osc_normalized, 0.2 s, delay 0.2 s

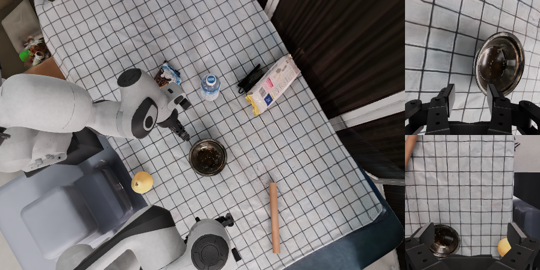R 330 -260 314, -1 0 -100, -100 3 1, 85. L 403 18 109, 15 -50 -86, 16 -84 52, 38. Camera 394 -125 1347, 5 8 -100, 87 -50 0

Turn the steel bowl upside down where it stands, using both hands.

[0.000, 0.000, 0.000, 0.000, 0.000, 0.000, -1.00, -0.003, -0.002, -0.002, 0.004, 0.000, 0.001, 0.10]
